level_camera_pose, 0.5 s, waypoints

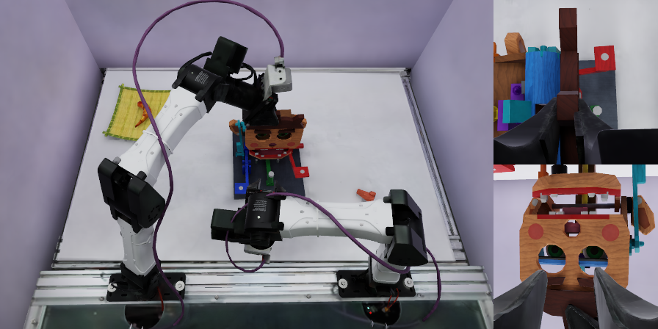R 59 746 358, 12 71 70, -99 3 14, 34. L 76 662 498, 86 50 3, 3 0 -100, 12. Camera 954, 1 87 49, 100 -1 0
R515687339512571570401503514034 L519666374586550503503500400012

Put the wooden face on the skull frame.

L519667375586551504504501400000
